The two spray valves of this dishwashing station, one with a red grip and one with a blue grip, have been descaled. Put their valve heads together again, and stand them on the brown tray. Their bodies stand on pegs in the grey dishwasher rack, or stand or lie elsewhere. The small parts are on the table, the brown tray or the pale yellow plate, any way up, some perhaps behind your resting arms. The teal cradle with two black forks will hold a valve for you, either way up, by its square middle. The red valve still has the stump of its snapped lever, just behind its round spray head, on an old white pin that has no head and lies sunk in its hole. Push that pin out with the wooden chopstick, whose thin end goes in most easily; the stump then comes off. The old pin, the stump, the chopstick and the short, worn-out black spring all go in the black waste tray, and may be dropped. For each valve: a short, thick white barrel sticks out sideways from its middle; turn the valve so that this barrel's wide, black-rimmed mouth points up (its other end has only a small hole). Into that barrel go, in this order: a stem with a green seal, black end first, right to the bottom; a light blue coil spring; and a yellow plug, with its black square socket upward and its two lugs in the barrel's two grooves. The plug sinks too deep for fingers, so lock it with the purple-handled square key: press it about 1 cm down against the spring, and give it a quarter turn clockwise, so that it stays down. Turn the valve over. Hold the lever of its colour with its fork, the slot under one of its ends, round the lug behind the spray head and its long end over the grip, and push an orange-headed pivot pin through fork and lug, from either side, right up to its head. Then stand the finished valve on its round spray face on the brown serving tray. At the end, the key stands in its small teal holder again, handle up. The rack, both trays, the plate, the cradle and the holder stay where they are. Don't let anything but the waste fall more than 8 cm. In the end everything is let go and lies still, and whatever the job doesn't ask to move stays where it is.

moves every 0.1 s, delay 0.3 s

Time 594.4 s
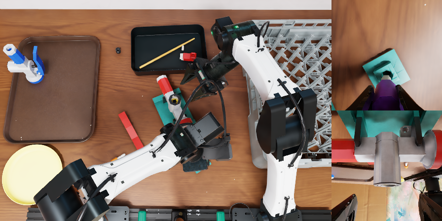C570 R514692336435571472540500408058 L526705290535594502507499400020

L501501500
L502502499
L502505498501501501490
L502507497
L501506498
L500507498
L500508499
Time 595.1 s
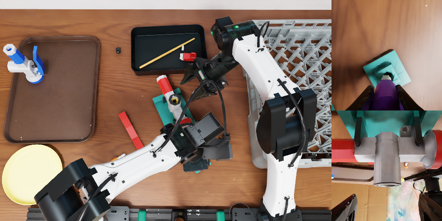C570 R514692336435571472540500408058 L527706290535594502507500400020

L499509499
L499510499
L500511499
L500510499
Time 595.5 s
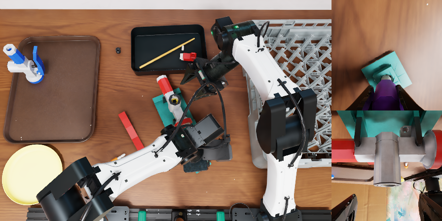C570 R514692336435571472540500408058 L527708290535594502506500400020

L499506499
L499503500
hold
hold
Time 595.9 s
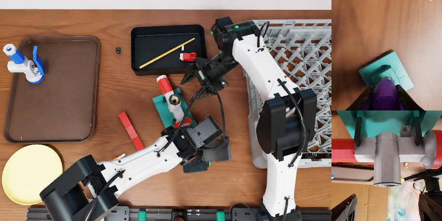C570 R514692336435571472540500408058 L527711289535594502506499400020

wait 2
R496504498 L500501501501499501530
R492508496 L500501500501499500530
R490512493 L500500500500499500519
R490514488497500499500
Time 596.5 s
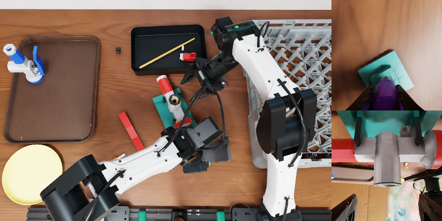C570 R514692336435571472540501408058 L527711289535594502506500400030

R490513488497500499500
R490512489497501499500
R491511489497501499500
R493509489497501500500
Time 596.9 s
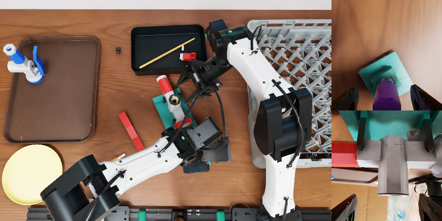C570 R510696336435571473541502409058 L527711290535594502506500400049

R494507490497501500500
R497503492
R496502492
R496503492
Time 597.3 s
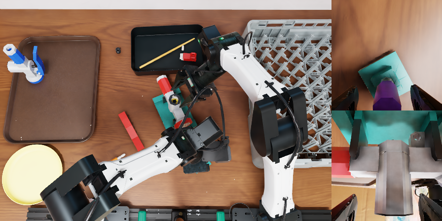C570 R506700334436571472541501409058 L527711290535594502507500400049

R495504491
R495504491
R497502492
R499500492
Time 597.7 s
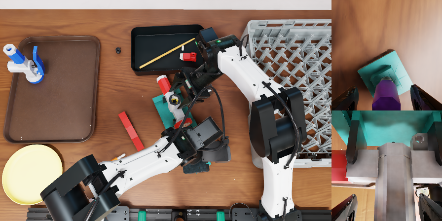C570 R505701334436571472541501409058 L527711289535594502507500400049

R500499493
R500499494
R500498494
R500498494
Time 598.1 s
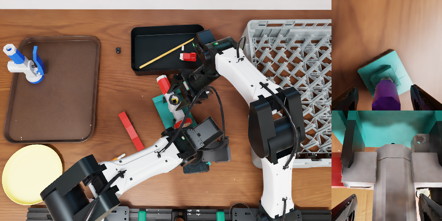C570 R504703333436571472541501409058 L527711289535594502507500400049

R500497495
R499495497
R499493499
R499493500
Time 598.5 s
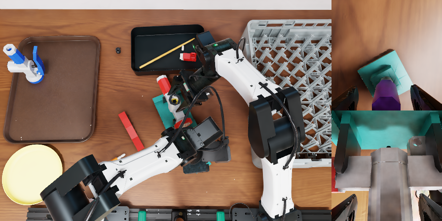C570 R504704332436571471540499409058 L527711289535594502507500400049

R500494501
R500497500
hold
hold
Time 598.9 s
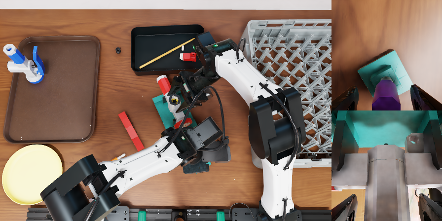C570 R504703331435571471540499408058 L527711289535594502507500400049

hold
R500500500500500500460
R500500500500500500460
R500500500500500500464
R500500500500500500464
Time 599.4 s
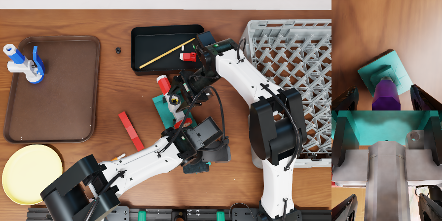C570 R504702331435570471540499408047 L527711289535594502507500400049

R500500500500500500464
R499494503501500500490
R497489506502500501490
R495484507
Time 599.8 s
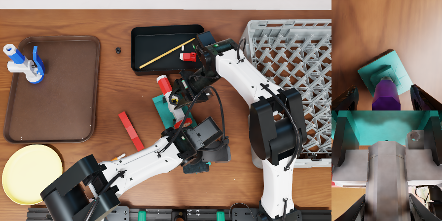C570 R504702331435570471540499408036 L527711289535594502507500400049

R493480508503500501490
R493476507503500501490
R494473506503500502490
R495471505503500502490
R496469505503500502490
R499467506504501503490
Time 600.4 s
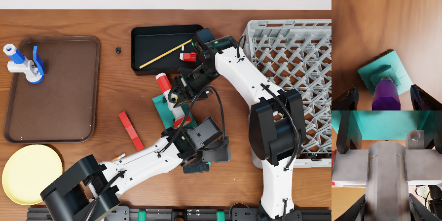C570 R503699332436571471540499409036 L527711289535594502507500400049

R501466507505501503490
R502473505503501503490
R500481504503501502490
R500489503502501502490
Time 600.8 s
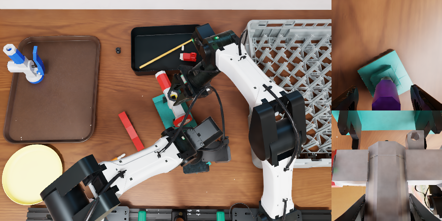C570 R503694331437571470540498409036 L527711289535594502507500400049

R500490503
R500490503
R500490502
R500489502
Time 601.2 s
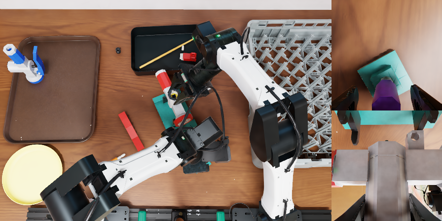C570 R503692331436571471540498408036 L527711289535594502507500400049

R500489502
R500489502
R500490503
R500492503
R500495503
R500496503
R499496503
R499497502
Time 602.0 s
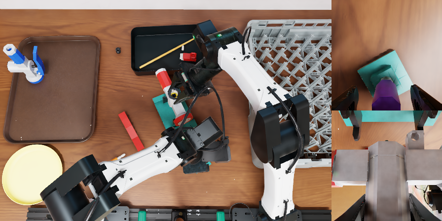C570 R503691331436571472540500408036 L527711289535594502507500400049

hold
hold
hold
hold
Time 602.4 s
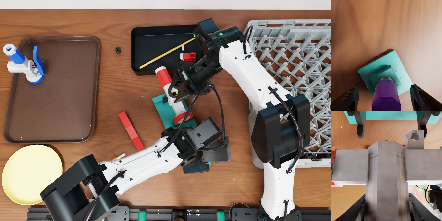C570 R503689332435571472540501408036 L527711289535594502507500400049

R500487501501499501490
R500474503503498502490
R499468510511496506490
R499469514517493510490
R501476514520491511490
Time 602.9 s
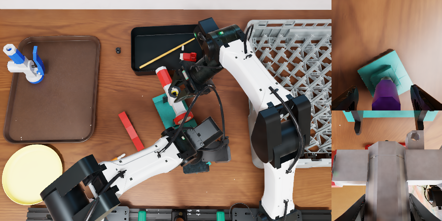C570 R504685332435571472540500408036 L527711289535594502507500400049

R501478513523490511490
R501481512525489511490 L502487503501500498500
R501485510525489511490 L504474505503500495500
R502492506522489509490 L500462504503500495500
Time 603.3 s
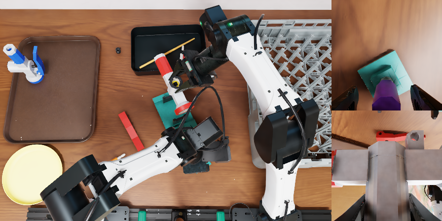C570 R504678336430569479543516411036 L527711289535594502507500400049

R503499504519490508490 L494455501502500496500
R502503501515492506490 L493462501502500497500
R502504500514492505490 L488466499500497497500
R502502499514492505490 L482468496497495497500
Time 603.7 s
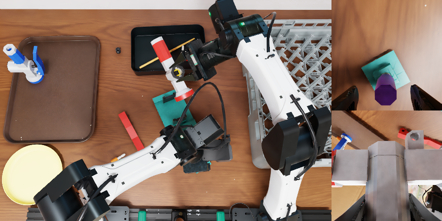C570 R504671341424564490546543422036 L526704289536593503507500400049

R502501500515492505490 L478465494495492497500
R502502499512494504490 L486471497497493496500
R503503499513494504490 L485472498495490495523
R503504499515493504490 L479472498492487496523
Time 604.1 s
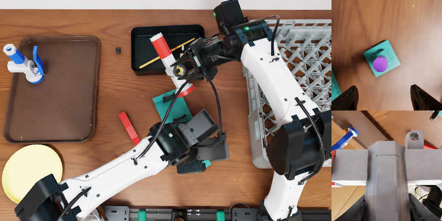C570 R505670342421561495547557433036 L521692287536593502509498400049

R503504499515493504490 L477471499491486496511
R504505499518492504490 L479467501490483494500
R505506498521491505490 L478467503488481494500
R506507497523491505490 L478469506486479494500
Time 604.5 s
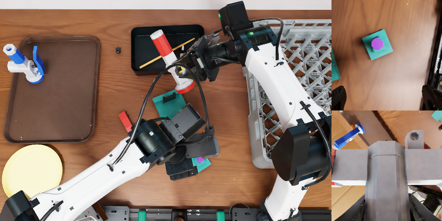C570 R506670344418557500547569445036 L513681285539592499521491403072

R507508495524491505490 L481470508486479494500
R507510493525490505490 L483475510485479494500
R507511492525490504490 L485479512484478494500
R507513491525490503490 L487484515484478494500
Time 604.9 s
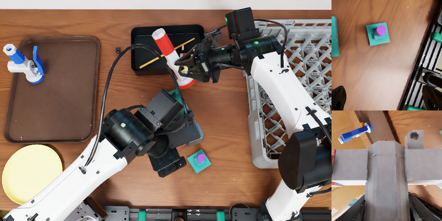C570 R508670345414551508545582465036 L504671287543590496540477411072

R507515490525491503490 L490488517482478495500
R507516489525491503490 L491492519482479495500
R508517487525491502490 L492492520483479495500
R508519486525492501490 L494493522483479495500
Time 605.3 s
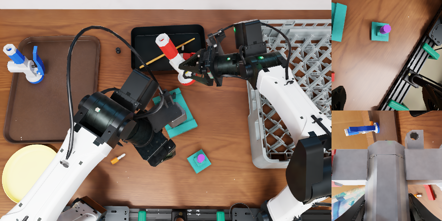C570 R510672344411544513543589488036 L499664290548588494556464425072

R508521485526492501490 L495494524483478494500
R508523483526492501490 L497498526483478494500
R508526482525493500490 L497500527482477494500
R508529481525493500490 L499502530482477494500
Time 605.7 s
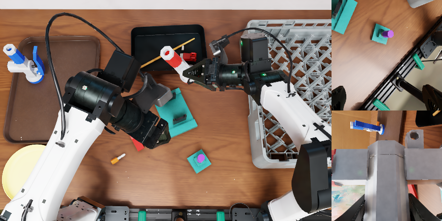C570 R513676341409536519539590518036 L495661299554584492570450449072

R508532480525493499490 L501504532483477494500
R508539480523494499490 L503507532483478494500
R507545480522495499490 L505507533484479494500
R506545483516496498490 L504507527486483495500
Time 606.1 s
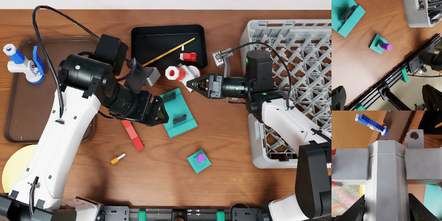C570 R516681337407529522536583542036 L494660307560580493575441472072

R504541486505497497490 L506510531486483495500
R502531491499499497490 L509513537486481494500
R501520495 L507512530488484495500
R501519496 L508518526486485496500
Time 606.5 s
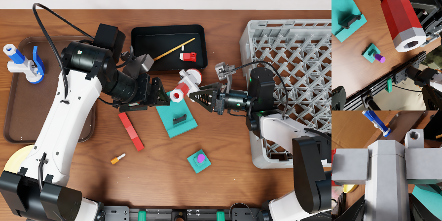C570 R518690332405522524532571563036 L495662317565575494575434497072

R501519496 L511521529486486496500
R501519496 L513526532485486497500
R501517496 L509522522487489498500
R501511497 L509521516490491499500
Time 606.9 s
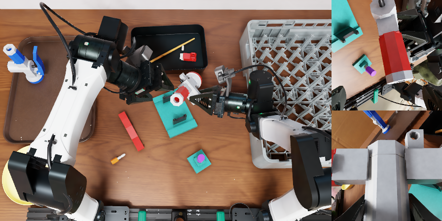C570 R518691332405522523532569565036 L498666327569572498572431513072

R500504500 L509518514493493499500
R500502501 L509522513493494500500
L509525509492495500500
L508523507493496500500
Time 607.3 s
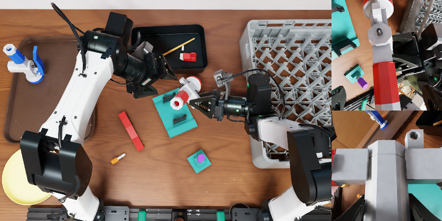C570 R518694330405523523533570563036 L500671333571571499569432526072

L507521503493497501500
L507522499493498501500
L507523498494499502500
L506524498495499502500
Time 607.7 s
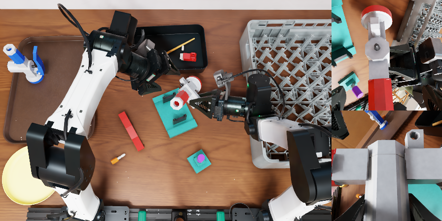C570 R518695331406524523533570563036 L503674338571570500567432531072

L506526497494499502500
L504527495493499503500
L502526495493499503500
L500524495494499503500
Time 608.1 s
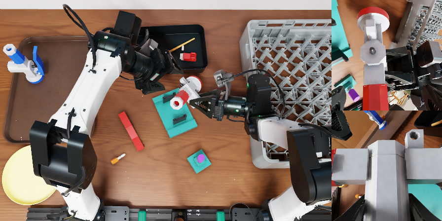C570 R518695331406524523533570563036 L505675338572570501566431531072

L499523496494500503500
L499522496494500503500
L499522496495500503500
L498518495496500503500
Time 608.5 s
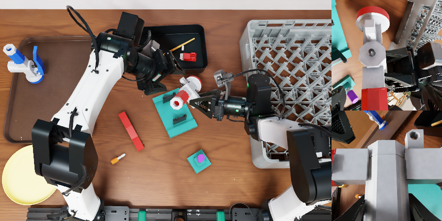C570 R518695331406524523533570563036 L506676338572569501566432532072

L499511498
L499504500
hold
hold
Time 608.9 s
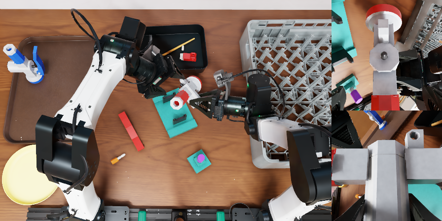C570 R518695331406524523533570563036 L506681337570571497567435535072

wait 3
L505504500
L510507500
L512511499
L512513498
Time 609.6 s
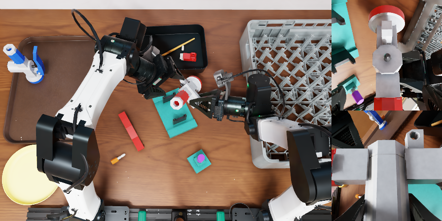C570 R518695331406524523533570563036 L506682337570571498568435534072

L511514498497499500500
L511513498497499500500
L511512498
L510510499
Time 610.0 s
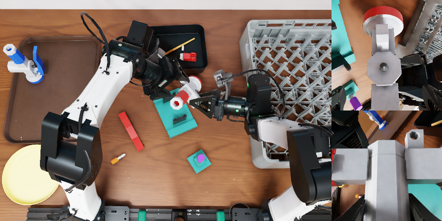C570 R518695331406524523533570563036 L510686337570571498568434533072

L508508499
L504506499
L503505499
L504506500
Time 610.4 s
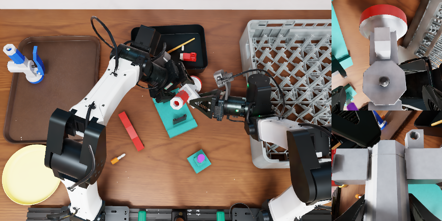C570 R518695331406524523533570563036 L514689337570571497568434533072

L506506500
L506507499
L504505499
L502503499
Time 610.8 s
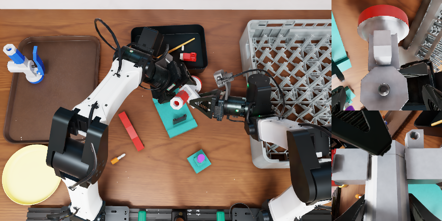C570 R518695331406524523533570563036 L515691337570571497567434534072

hold
hold
hold
L500501500500500500460
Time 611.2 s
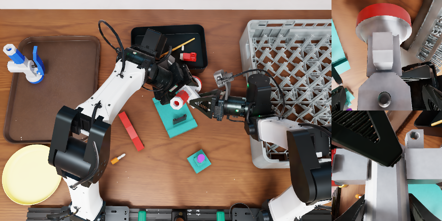C570 R518695331406524523533570563036 L516692337570571497568435534072

L500501500500500500460
L500500500500500500460
L500499500500500500464
L500500500500500500464
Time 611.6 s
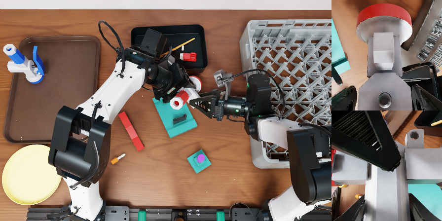C570 R518695331406524523533570563036 L516692337570571497568435535044

L500500500500500500464
hold
hold
hold
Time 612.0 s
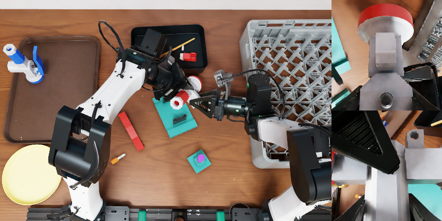C570 R518695331406524524534570563036 L516692337570571497568435535037

hold
R500500500500500500514
R500500499500500500512
R500500500500500500510
L501495500
L502493500
L502493500
L502493500
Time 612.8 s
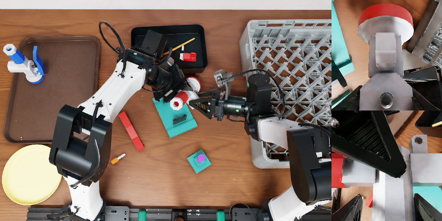C570 R518695331406523523533570564048 L516694337569573497569437536037

L502493500
R506496499501500500500 L502493500
R511491498502500500500 L502494500
R523483498505500500500 L502494500
R533474499509500500500 L502494501
R529472501512499500500 L501494501
R532464504512501500500 L500475502506499501490
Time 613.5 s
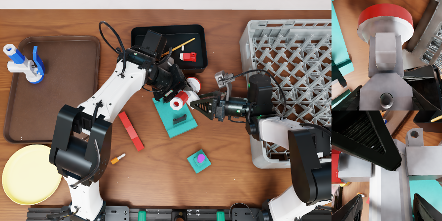C570 R520695330406525523534572560048 L516694337569572497568436536037

R537457505510503500500 L500457504511497504490
R540453510510506499500 L498452504514495509490
R537454515512508498500 L497454508518494511490
R531461515511507498500 L494468508516493513490
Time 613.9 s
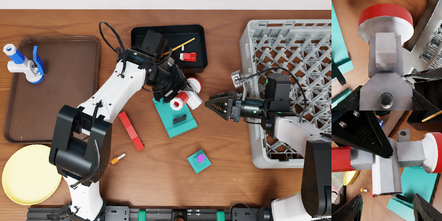C570 R533690329407526526537576554048 L516692335568573496569438536037

R535474514508510498500 L490481507513492516490
R539482514507512498500 L488487508512491517490
R539487512505512498500 L488486509514491516490
R525488508505507498500 L486485509516490518490
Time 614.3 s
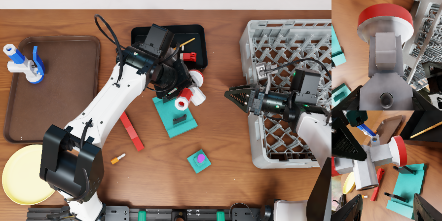C570 R544681332410526536542573554048 L517681334563578507573438529037

R512489505505503498500 L484486507517489520490
R504488504505501497500 L482492506517488523490
R504489504505501498500 L480497506518487525490
R504489504505501498500 L478501508519486525490
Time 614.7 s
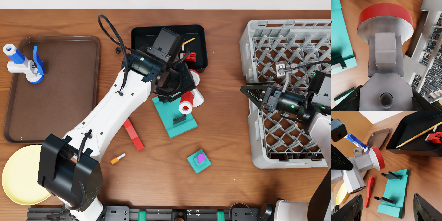C570 R554680335415526546549572549048 L516679333548586518581449528037

R504489504505501498500 L476503509519485526490
R503490504505500498500 L473510509519485527490
R502493503504500498500 L473514511519485527490
R501497501 L472520510519485528490
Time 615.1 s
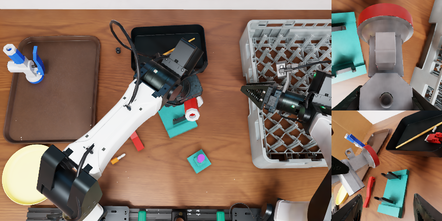C570 R554679335415526546549572549048 L516678331532590531588460526037

L473522512520485528490
L472527511521485529490
L471532511521485530490
L472534510518487527490
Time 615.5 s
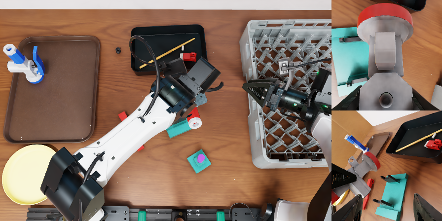C570 R555677336416525547550569552048 L514683330510589545592475529037

L474529511516488523490
L476522512514490519490
L478517511513491516490
L479513509511493514490
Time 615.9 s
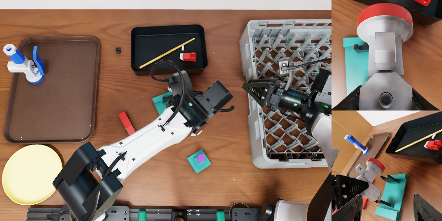C570 R555677336416525547550569553048 L512693329490582556594489533037

L481511508510494513490
L481515507507495513490
L483515506506496512490
L484513506506496511490
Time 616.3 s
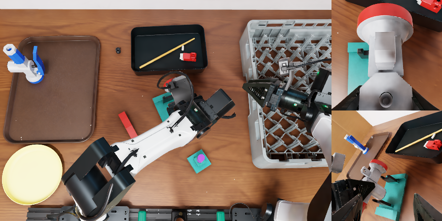C570 R555677336416525547550569552048 L510697331482577561593492537037

L484512506507497510490
L484511506507497510490
L483508505506497511490
L483506505505497511490
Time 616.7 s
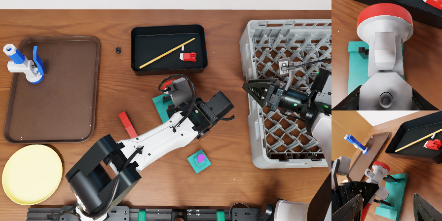C570 R555677336416525547550569552048 L510701331481577561592494538037

L484505505505497511490
L484505505505497511490
L484505505506497511490
L484505505506497511490
L485503505505497510490
L489498505505498507490
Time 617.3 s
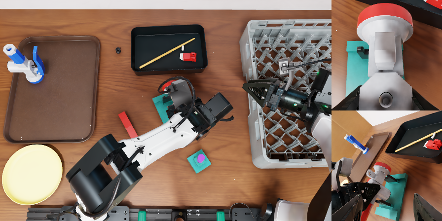C570 R555677336416525547550569552048 L509702331480576562592494538037

L493495505505498505490
L494494504504498504490
L497496502503499502490
L499498501
